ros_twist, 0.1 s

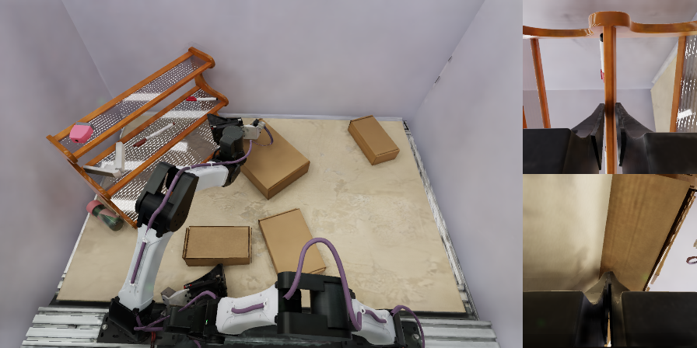R 156 124 16, 83 23 -52, 49 17 86, 0. L 607 174 158, 95 31 -1, -1 -1 -100, 11. Camera -89 -3 856, 56 1 -83, 3 -100 0

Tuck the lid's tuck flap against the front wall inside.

right_twist: {linear: {x: 0.000, y: 0.000, z: 0.000}, angular: {x: 0.00, y: 0.00, z: 0.00}}
right_gripper: {position: 0.000}
left_twist: {linear: {x: -0.006, y: -0.008, z: 0.000}, angular: {x: 0.00, y: 0.00, z: 0.00}}
left_gripper: {position: 0.000}
